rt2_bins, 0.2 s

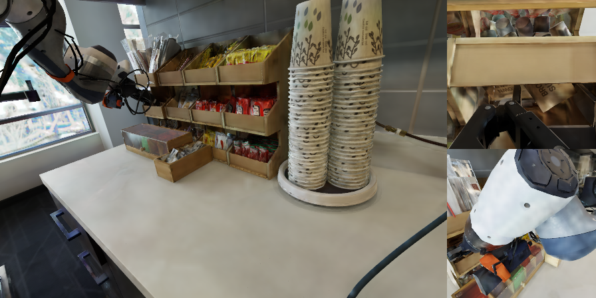R 717 376 188, 76 -2 -65, 3 100 1, 63. Camera 208 -504 329, 66 65 -38, 66 -75 -12

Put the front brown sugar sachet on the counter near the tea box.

0 129 128 128 128 129 127 190
